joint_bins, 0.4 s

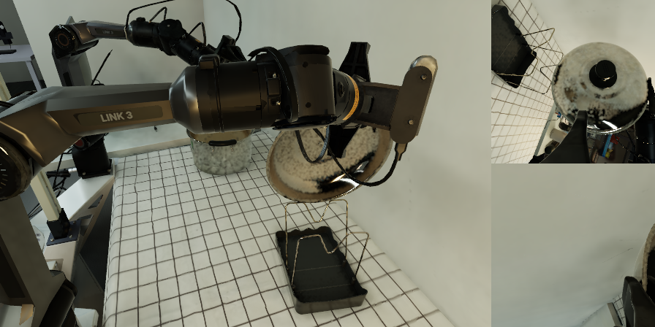R joints -14 99 -98 62 52 16, 496 -270 377, 79 51 -34, -24 -25 -94, 6. L joints -28 93 -86 -57 31 -37, 389 -27 348, 52 -78 -34, 33 -19 92, 69. Camera 200 -592 534, 28 79 -54, 94 -33 0

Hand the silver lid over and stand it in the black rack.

115 138 141 147 132 101 0 131 123 131 128 131 128 178
